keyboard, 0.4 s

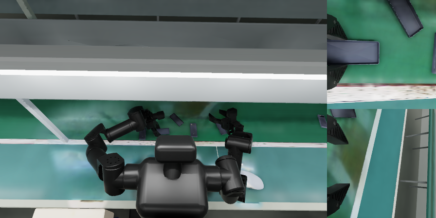R 362 1043 668, -33 50 80, 93 1 38, 76. L -21 1200 606, 34 94 3, 8 0 -100, 47. Camera 1219, 1 83 56, 100 -1 0

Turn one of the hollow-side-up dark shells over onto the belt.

R> a75 r27 s1 i6 q17 j9 x4 L> d21 r50 w6 i1 e1 l15 x17
